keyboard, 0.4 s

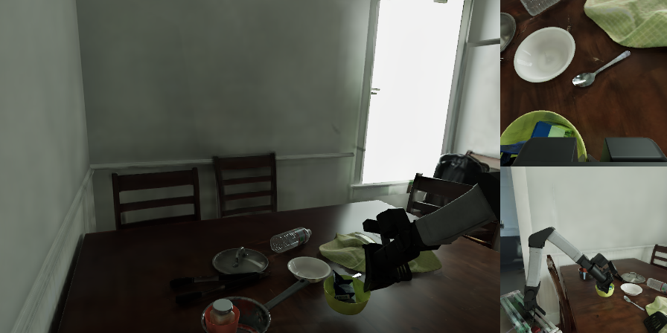R 326 498 779, -23 73 64, 97 19 12, 2. Camera 572, 1 22 98, 100 -3 0

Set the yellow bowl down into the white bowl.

> a18 r28 w54 i1 e1 x2
